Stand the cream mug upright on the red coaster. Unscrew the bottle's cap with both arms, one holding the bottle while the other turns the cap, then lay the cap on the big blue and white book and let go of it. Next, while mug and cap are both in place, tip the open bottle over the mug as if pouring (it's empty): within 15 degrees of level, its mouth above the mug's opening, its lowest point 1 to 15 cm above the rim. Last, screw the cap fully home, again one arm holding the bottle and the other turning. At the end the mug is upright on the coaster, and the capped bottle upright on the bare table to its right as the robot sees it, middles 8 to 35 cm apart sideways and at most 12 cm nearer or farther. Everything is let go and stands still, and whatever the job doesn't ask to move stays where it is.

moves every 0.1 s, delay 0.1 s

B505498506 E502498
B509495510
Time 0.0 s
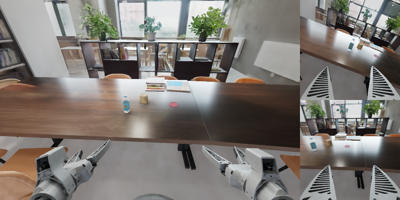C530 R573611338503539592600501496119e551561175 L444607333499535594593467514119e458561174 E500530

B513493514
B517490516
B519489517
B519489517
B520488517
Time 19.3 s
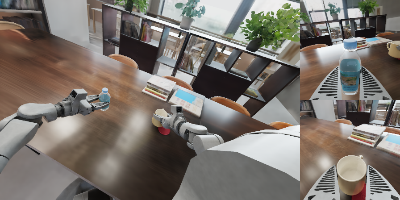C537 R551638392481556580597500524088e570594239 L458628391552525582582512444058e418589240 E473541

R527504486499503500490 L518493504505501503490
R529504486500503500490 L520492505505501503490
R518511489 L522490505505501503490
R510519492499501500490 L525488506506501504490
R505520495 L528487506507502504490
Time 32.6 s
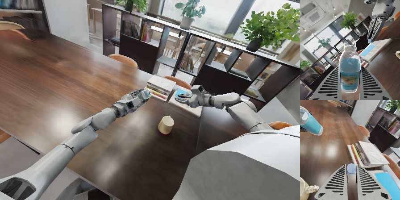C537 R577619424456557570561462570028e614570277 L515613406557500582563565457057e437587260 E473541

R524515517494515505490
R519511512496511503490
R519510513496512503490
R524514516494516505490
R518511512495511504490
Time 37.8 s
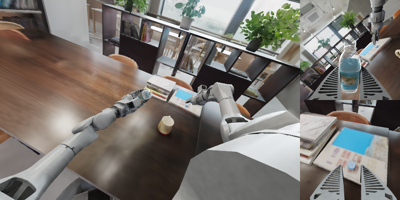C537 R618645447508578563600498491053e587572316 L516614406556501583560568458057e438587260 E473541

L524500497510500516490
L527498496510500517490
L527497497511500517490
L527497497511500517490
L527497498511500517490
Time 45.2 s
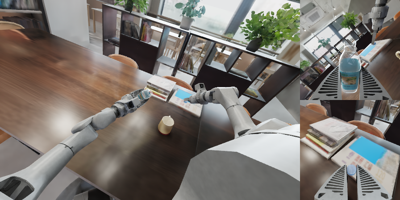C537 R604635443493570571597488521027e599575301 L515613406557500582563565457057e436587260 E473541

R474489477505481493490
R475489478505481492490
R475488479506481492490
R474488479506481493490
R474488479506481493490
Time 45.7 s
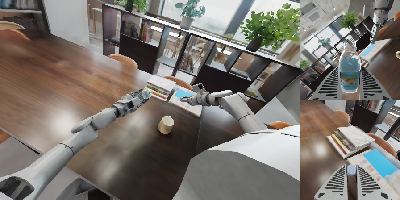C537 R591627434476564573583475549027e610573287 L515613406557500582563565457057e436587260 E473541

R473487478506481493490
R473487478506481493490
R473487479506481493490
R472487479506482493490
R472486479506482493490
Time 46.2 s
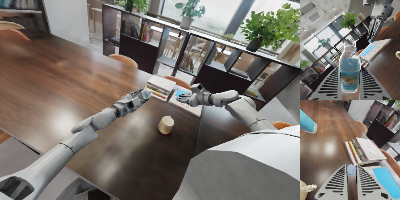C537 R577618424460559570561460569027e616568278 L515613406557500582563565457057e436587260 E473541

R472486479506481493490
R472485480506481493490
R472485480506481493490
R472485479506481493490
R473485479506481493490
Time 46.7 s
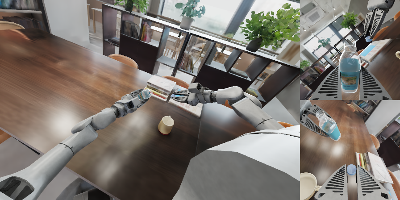C537 R563610414445558560532448579027e618564277 L515613406557500582563565457057e436587260 E473541

R473485480507481493490
R474485481507481494490
R474485480506481494490
R474484481507482493490
R474483482507482493490
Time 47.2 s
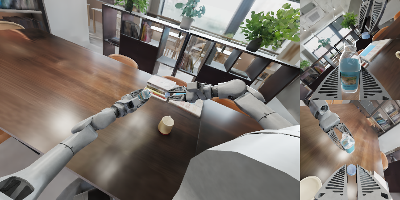C537 R549602403433558546500438578027e620561280 L515613406557500582563565457057e436587260 E473541

R472483481507481493490
R473482482507481493490
R474484482507481494490
R476486483506483495490
R483489488504488496490
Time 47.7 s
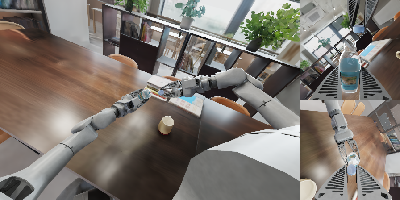C537 R536594394428562531470431566027e620555287 L515613406557500582563565457057e436587260 E473541

R484495491503490497490
R484499492503490497490
R486498493504490497490
R488497495503492498490
R491498497502495499490
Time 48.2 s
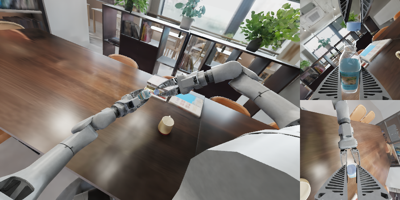C537 R528592389427564522455430556027e619551294 L515613406557500582563565457057e436587260 E473541

R493500498502496499490
R493503498502496499490
R494504499501496499490
R495504500501496498490
R495502500502497499490
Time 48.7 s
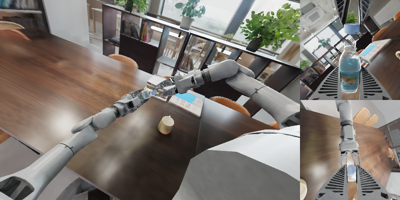C537 R525593388427565518450430551027e618549297 L515613406557500582563565457057e436587260 E473541

R494502499502497499490e496505505
R497504499e496506504
R498497501
hold
R500502499
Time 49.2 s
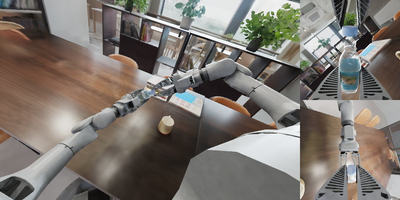C537 R524593388427566517449430549027e617549298 L515613406557500582563565457057e436587260 E473541

hold
hold
R500502499
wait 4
R498503503498499501490
R496506507497497502490
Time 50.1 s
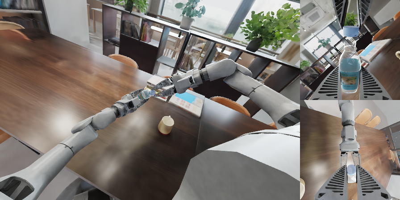C537 R524594388427566516448430549027e617549299 L515613406557500582563565457057e436587260 E473541

R497502511
R498498512e494502511
R497501509e494512507
R497499511 L503497499
R500500510 L504496499
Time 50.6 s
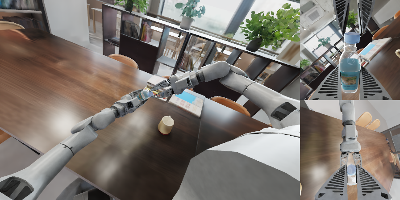C537 R521597390425565512448430549027e615548303 L514614406556501583563565457057e436587260 E473541

R502501507499504502490e495520497 L505495499
R501500503497507504490e495529490 L506494498
R499500502495511509490 L503497500
R499502501493514513490
R499504500492515514490 L502502500
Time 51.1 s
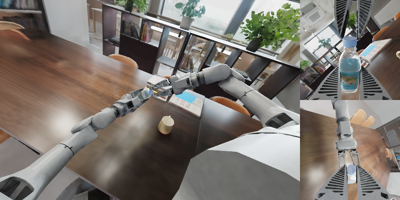C537 R522596392422560518459428556027e614557299 L515613406556500583563565457057e436587260 E473541

R499505500492515514490 L502502499
R499504501493515514490 L503501499
R500504501493515513490 L503501499
R500503501492514513490 L503500498
R500503501492514513490 L503500498
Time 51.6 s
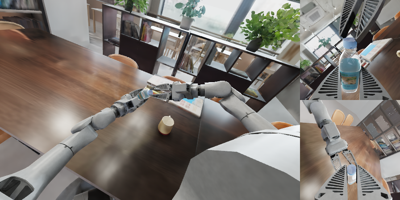C537 R521597393416544533491430571027e614568284 L514613406556500583563565457057e436587260 E473541

R501502500493515514490 L504500498
R501502500493515514490 L504500498
R501502500492515514490 L504500498
R501501500492514513490 L504500498
R502501499492514513490 L504500498
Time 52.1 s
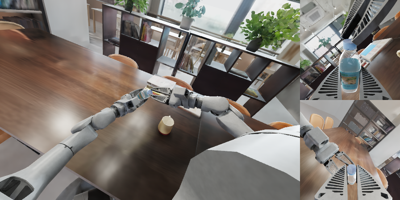C537 R521597394418529549525441576027e611576268 L514613406556500583563565457057e436587260 E473541

R502501499493515514490 L504500498
R502501499493515514490 L503501498
R502501499492515514490 L503501498
R502501499492514513490 L503501498
R502501499493514513490 L503501498
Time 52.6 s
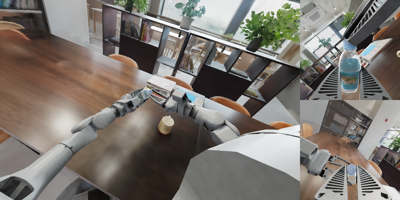C537 R522597394427518566556459572027e605581252 L515613406556500583563565457057e436587260 E473541

R501502499493514514490 L503502499
R501502499492515514490 L503502499
R502502499492514513490 L503502498
R501501499493514513490 L503501498
R501502500493514514490 L502502499
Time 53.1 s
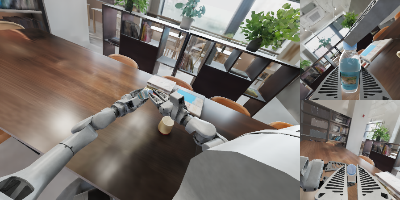C537 R522597395443512581579482559027e595585240 L515613406556500583563565457057e436587260 E473541

R501502499492514514490 L502502499
R501502500493514513490 L502502499
R501501500493514513490
R500501500493514514490
R500501500493514514490
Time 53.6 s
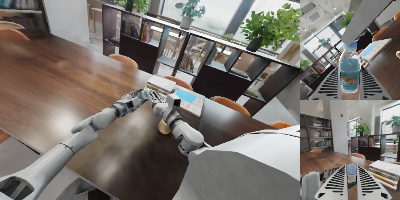C537 R523597394462511592593507537027e582587231 L515613406556500583563565457057e436587260 E473541

R500501500493513514490
R500501500493513514490
R499501501496508508490
R499501501498503503490
hold
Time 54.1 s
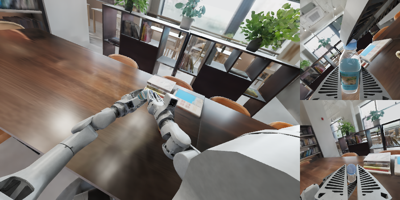C537 R524598394479514597595527517027e568588226 L515613406556500583563565457057e436587260 E473541

hold
hold
hold
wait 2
L501500500500500500540
L501500500500500500540
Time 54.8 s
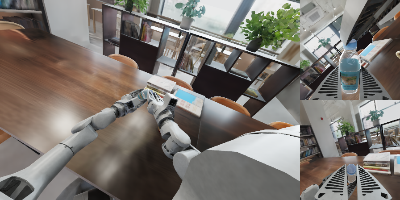C537 R524598394479515597595527517027e567589226 L515613406556500583563565457059e436587261 E473541

L500501500500500500540
L498501500500500500517
L498502501500500500508
L498502501
L498501501
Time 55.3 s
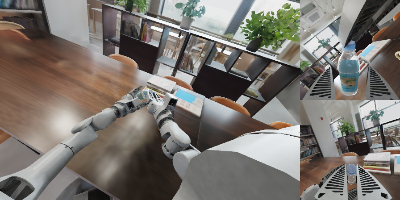C537 R524598394479515597595527517027e568589226 L516613406557500582563565457104e436587260 E473541

L498499501
hold
R510497503498497498490 L493498493
R520494506496495496490 L487496485
R527490508495493493490 L486500481
R528490509493492492490 L487501482
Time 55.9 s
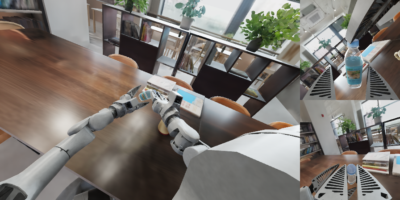C537 R530597396475520595595525520027e572590230 L513611402557499582563565457104e434589256 E473541

R530489510493492491490 L488501484
R516493506496494495490 L492502490
R516493506497494495490 L493502492
R527492508494493493490 L492500490
R534491512493493491490 L491500488
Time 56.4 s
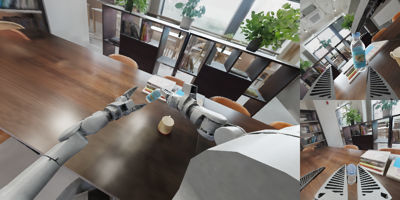C537 R542593399467532589594518529027e584592245 L509610396557499582563565457104e431591249 E473541

R519493508496495495490 L494502492
R520493508496495495490 L495502494
R528492509494493493490 L494501493
R536490513493493491490 L492501491
R521494508496496495490e536472519 L495502494
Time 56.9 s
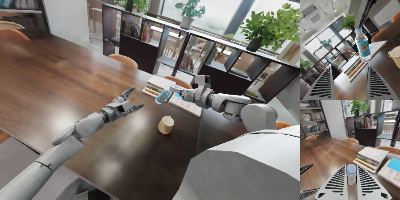C537 R556589403461545581592511538027e599587264 L506609392557499582563565457104e429592244 E473541

R523498502496496495490e537467503 L496502494
R534503497494494493490 L495501493
R537503497494493492490 L494501493
R535508493494494493490 L495501494
R535511488494495493490 L495501495
